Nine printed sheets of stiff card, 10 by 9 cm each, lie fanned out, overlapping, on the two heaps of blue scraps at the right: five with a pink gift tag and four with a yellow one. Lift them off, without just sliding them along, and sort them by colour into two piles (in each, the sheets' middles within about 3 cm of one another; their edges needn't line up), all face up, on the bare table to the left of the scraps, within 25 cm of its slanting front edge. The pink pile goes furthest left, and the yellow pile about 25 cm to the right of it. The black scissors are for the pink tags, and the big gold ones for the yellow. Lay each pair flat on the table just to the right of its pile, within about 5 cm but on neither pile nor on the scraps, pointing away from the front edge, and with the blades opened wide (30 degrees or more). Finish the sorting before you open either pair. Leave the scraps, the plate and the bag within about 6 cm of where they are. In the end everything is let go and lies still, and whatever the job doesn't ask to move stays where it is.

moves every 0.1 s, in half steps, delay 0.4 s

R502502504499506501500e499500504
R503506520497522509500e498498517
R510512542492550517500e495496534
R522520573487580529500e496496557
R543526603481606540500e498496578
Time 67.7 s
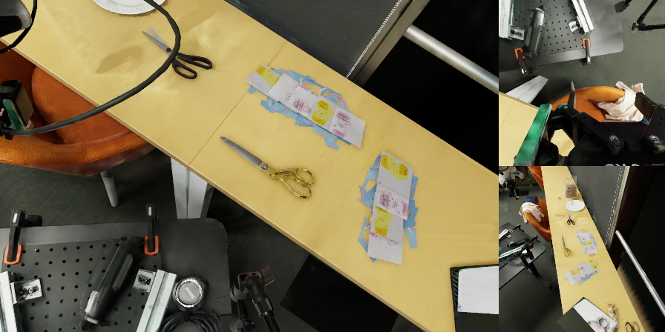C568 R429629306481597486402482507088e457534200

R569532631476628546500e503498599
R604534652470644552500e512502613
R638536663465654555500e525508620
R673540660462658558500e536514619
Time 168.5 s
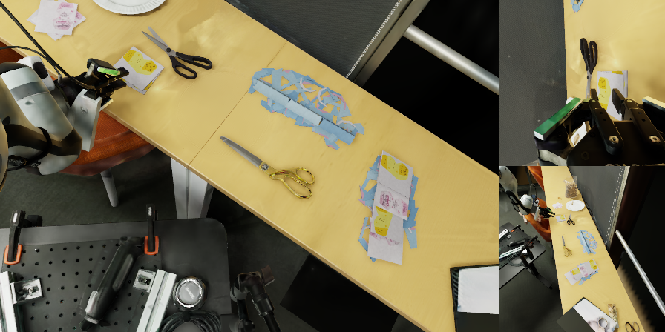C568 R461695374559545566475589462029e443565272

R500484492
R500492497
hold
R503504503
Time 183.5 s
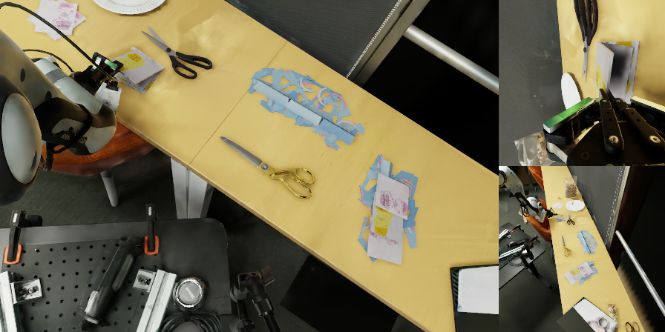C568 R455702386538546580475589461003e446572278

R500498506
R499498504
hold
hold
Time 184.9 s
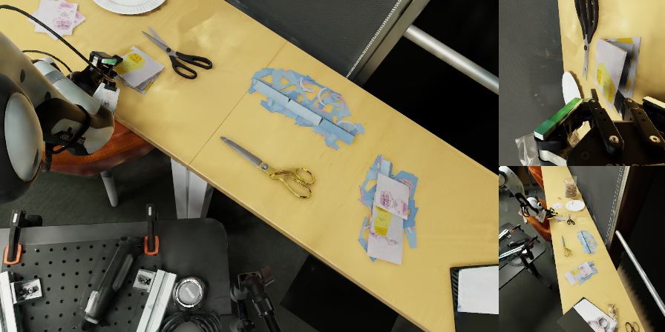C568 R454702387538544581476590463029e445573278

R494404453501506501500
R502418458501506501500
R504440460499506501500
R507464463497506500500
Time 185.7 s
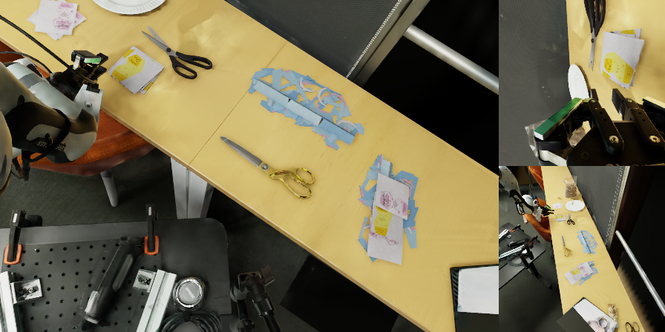C568 R448693381537542583477590464029e444565272

R502484486
R503486491
R504494496
hold
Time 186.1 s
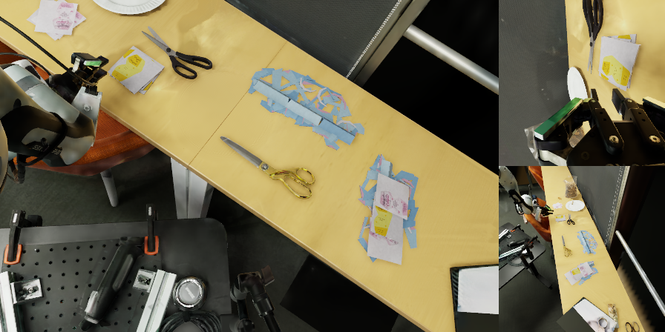C568 R449693379539543581477590463029e444563271

R503504503
R502506504
R499506504
R499506504
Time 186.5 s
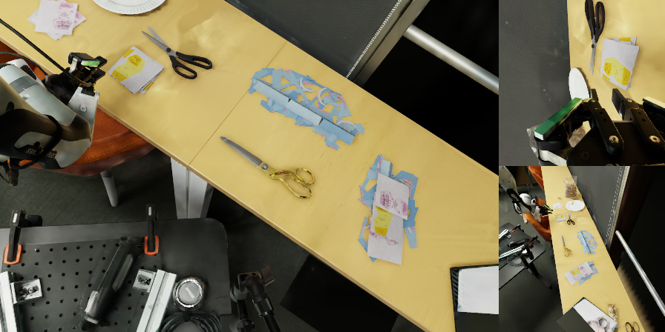C568 R449690377539543581477590463029e444561269

R497506506
R499506504
R499506504
R499506504
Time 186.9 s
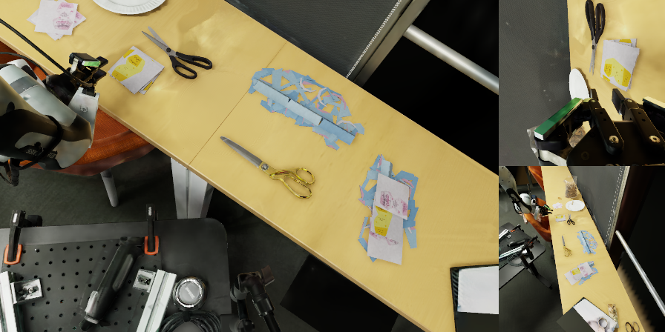C568 R450690377540543581477590463029e444561270

R514506508500502500500e504508507
R557508518500514500500e516514515
R627510529499532499500e535522524
R702514536497550497500e558536538
R776520534494566497500e585548547
R714522526496550499500e572542540
R746528509496558502500e585552541
R785532483495568506500e599560538
R719528483496554504500e576548530
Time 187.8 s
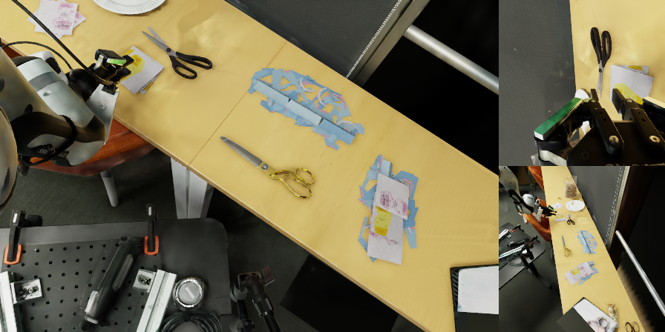C568 R474689380557543570471590469029e449563272

R761530462495560506500e597558525
R791534427495572509500e612566521
R723530441496554507500e588554514
R748534417497558509500e605562508
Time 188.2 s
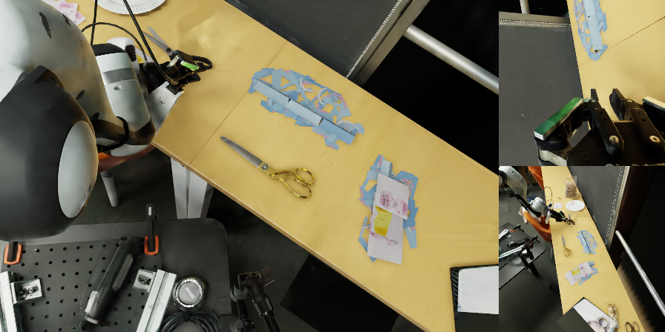C568 R514691378577545546461589477029e462569276

R757538387500564511500e613568499
R690532412500550508500e586556499
R699532396502550510500e593560491
R689536384503550511500e591560484
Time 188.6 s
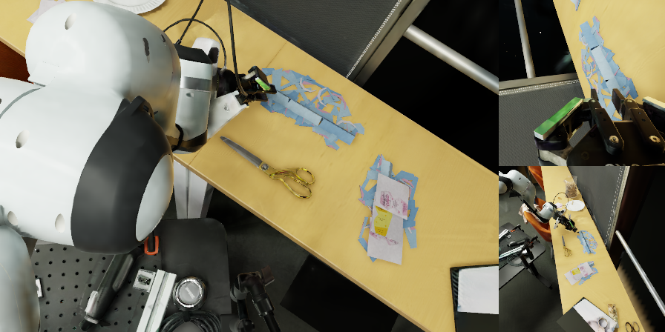C568 R552693366586549518453587489029e476575278

R686534373503550511500e590560480
R663532385503542511500e584556478
R615530419503530508500e563546483
R562524460502516504500e538536492
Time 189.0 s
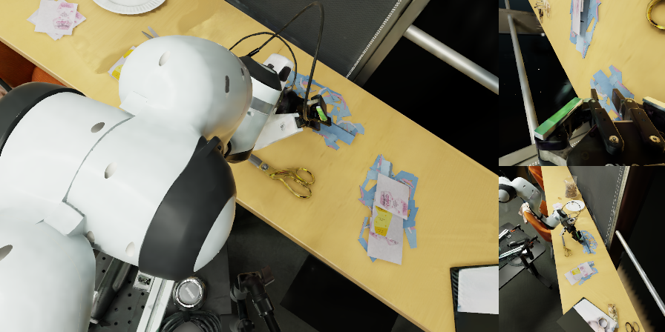C568 R584696348584554492447584504029e489581276

R524520489501508501500
R503518503
R500514503
R501512499
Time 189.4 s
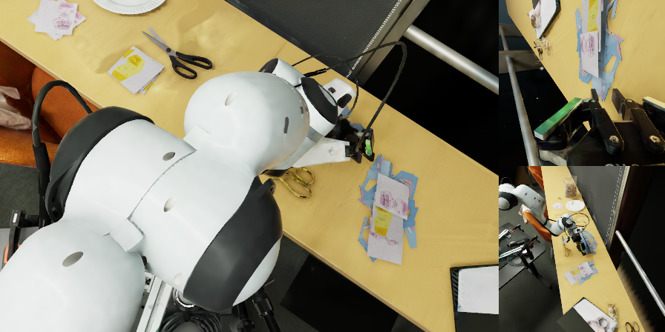C568 R604697333579557478445582515029e498586273

R504512496
R505512494
R505510494
R504506496
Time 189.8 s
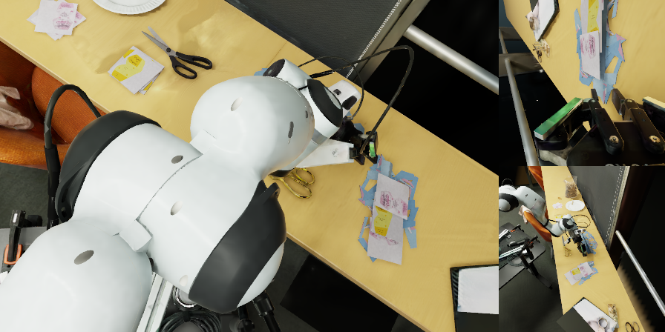C568 R605698333578558478445582516029e499588273

R503502497
hold
R500496500
hold
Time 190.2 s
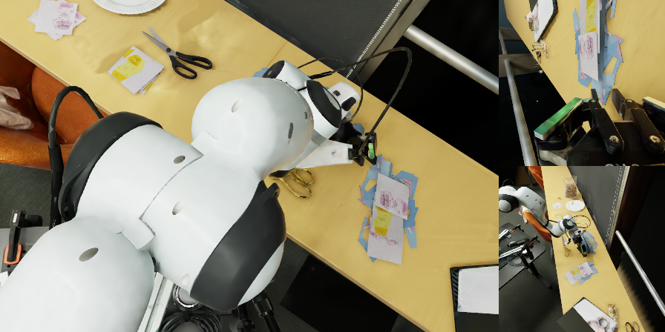C568 R605700333578558477445582516029e500589273

hold
hold
hold
hold
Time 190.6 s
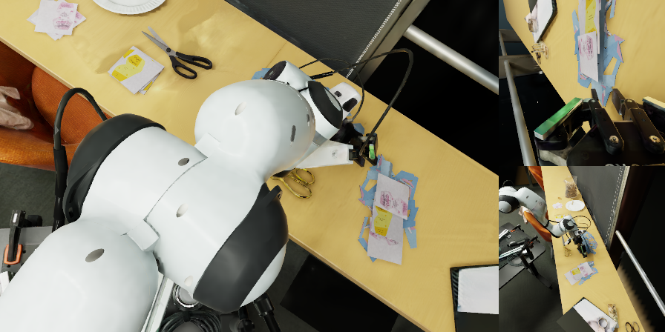C568 R605700333578558476445582517029e500589273

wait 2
R501504487
R504512476
R505518466
R506524459
R507524460
R507524463
R516518471504496498500
R525514479504494498500
R533508485504494498500
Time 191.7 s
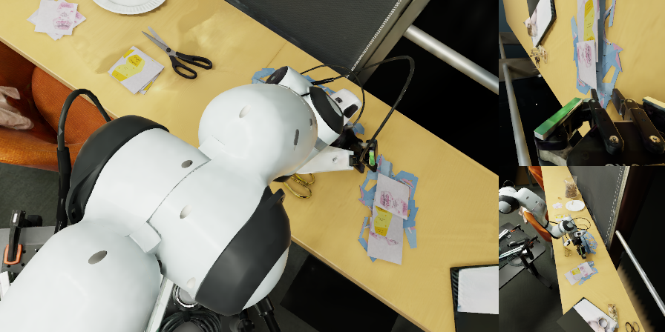C568 R606702329577558474444581516029e501589273

R538508489506494497500
R539508493504496498500
R541508497504494498500
R542508502503494497500
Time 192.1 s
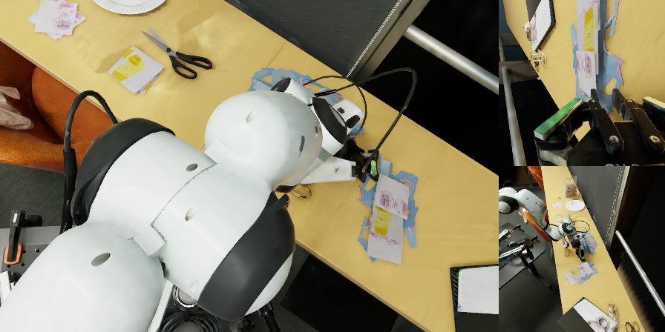C568 R608704324577558474444581516029e502589272

R542510502503494497500
R534510505503494497500
R524510509501492499500
R517508511501492499500
